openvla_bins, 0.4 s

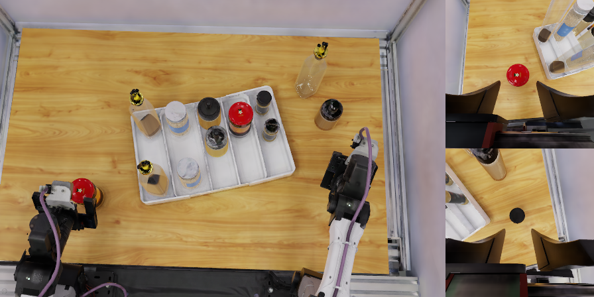R 314 76 1350, 21 -37 91, 94 32 -8, 61. L -369 127 1304, 10 -70 70, 99 10 -4, 88. Camera 1465, 0 -25 -97

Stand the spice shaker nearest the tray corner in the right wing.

128 128 128 128 128 127 173 128 128 128 128 128 128 249
